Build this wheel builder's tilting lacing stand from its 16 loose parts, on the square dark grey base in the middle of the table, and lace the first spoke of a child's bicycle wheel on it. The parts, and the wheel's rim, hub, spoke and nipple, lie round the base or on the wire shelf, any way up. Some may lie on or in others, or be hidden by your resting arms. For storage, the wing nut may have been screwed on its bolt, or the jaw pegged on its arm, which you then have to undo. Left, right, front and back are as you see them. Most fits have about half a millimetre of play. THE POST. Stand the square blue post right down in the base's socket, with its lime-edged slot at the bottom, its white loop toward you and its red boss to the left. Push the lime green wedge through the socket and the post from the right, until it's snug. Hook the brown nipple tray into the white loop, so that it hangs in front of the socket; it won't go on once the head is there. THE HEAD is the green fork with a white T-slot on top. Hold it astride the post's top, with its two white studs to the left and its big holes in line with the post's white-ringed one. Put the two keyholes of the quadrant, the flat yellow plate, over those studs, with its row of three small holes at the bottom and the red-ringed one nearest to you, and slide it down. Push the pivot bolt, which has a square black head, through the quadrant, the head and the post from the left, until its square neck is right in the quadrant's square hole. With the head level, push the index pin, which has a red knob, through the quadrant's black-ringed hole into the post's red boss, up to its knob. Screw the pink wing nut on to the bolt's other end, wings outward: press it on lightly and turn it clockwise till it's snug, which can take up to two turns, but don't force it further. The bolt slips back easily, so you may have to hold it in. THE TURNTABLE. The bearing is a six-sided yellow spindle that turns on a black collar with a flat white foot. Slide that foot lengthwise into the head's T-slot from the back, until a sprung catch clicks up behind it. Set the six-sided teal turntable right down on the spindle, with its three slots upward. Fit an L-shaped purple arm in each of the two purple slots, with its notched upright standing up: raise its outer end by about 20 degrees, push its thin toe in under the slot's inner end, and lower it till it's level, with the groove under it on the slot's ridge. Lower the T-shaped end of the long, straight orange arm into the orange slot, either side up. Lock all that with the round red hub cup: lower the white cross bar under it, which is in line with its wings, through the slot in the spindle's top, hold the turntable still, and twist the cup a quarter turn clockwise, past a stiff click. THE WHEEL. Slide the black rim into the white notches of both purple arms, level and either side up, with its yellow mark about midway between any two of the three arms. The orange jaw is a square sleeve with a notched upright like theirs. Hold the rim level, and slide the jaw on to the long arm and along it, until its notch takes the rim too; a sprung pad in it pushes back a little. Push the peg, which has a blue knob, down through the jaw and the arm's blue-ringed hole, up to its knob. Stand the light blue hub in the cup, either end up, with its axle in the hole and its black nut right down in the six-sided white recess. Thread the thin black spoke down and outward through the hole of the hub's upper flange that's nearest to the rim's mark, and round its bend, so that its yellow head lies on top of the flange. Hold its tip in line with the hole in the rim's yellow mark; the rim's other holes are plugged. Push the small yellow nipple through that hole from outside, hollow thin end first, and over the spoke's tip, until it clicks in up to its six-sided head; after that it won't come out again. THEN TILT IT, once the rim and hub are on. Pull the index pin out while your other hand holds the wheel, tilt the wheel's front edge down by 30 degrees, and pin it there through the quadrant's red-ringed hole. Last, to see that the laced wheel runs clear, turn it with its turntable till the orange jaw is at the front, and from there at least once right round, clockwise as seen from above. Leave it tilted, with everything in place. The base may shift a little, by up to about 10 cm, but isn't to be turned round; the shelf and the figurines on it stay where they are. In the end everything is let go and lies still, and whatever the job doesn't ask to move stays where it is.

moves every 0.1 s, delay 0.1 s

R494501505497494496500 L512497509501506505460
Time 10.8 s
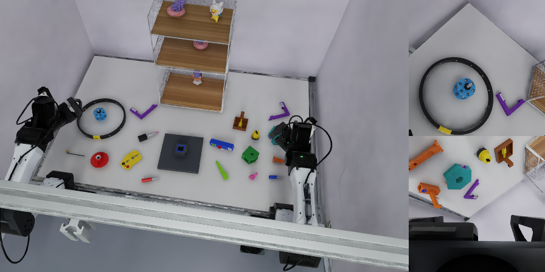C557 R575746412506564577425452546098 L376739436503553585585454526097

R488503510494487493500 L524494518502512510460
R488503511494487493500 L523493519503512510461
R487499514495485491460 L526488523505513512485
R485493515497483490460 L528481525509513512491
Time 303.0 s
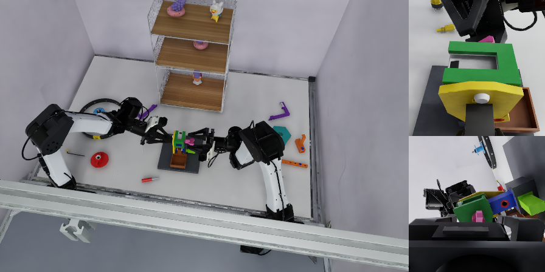C557 R484773421401499510495592461059 L466773423587549488489496401020

hold
R500501500499500500460
R500501500499500500460
R500501500499500500460
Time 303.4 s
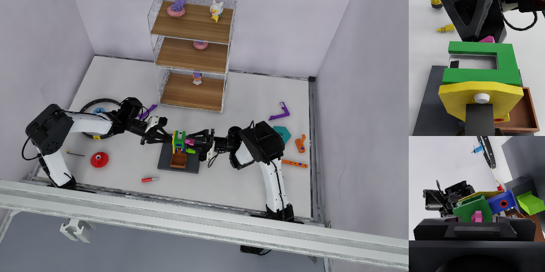C557 R484773421401500510496591460033 L466773423587549488489496401020

R500501500500500500479
R500499501501500500484
R500499501501500500485
R500499500501500500485
R500499500478500503490
R500499500456500505490
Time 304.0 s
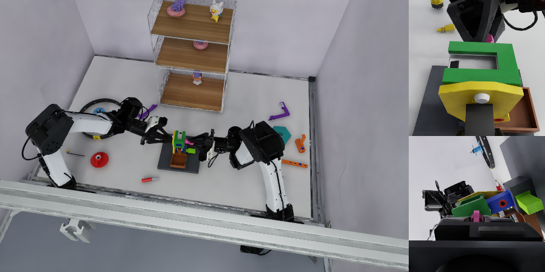C557 R484773421400500510496590457017 L466773423587549488489496401020

R500499501437500507490
R500499501426499508490
R500500500421499509490
R500499500418499509490
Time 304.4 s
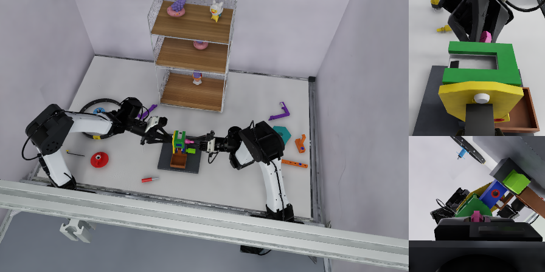C557 R484773420400500510492556418017 L466773423587549488489496401020

R499499500417499510490
R499499500416499510490
R499499500416499510490
R500499501416499510490
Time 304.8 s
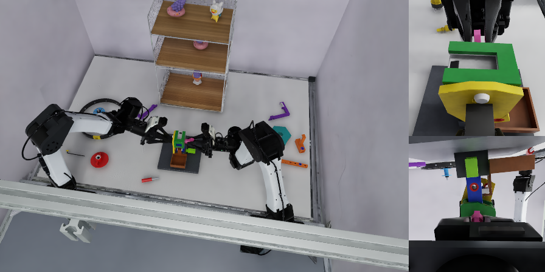C557 R484773420400500510490482402017 L466773423587549488489496401020

R500499501416499510490
R500499501417499509490
R499499500417499509490
R499499500417499510490
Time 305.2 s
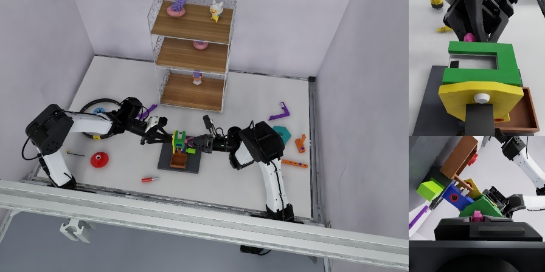C557 R484773421400500510494418444017 L466773423587549488489496401020

R499499500416499510490
R500500501416499510490
R500500501439499507490
R500500501460499505490
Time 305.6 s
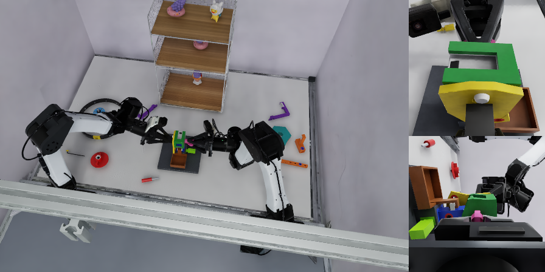C557 R484772421400500510502401515017 L466773423587549488489496401020

R500500500479499502490
R499500500488500501490
R499500500493499501490
R500500500498500500490
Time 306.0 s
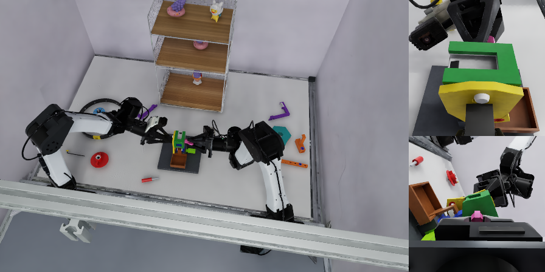C557 R484772421400500510504407537017 L466773423587548488489495401020

R501500501504500500490
R500500500505500499540
R500500500505500499540
R500500500505500499539
